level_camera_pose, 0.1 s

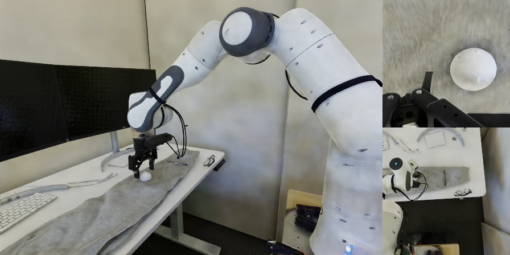R -213 370 741, -3 100 1, -49 -1 -87, 85. Camera 447, -1 23 97, 100 3 0
R447593435497600501451499413085

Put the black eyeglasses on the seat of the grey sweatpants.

R452580438500600500449500414084
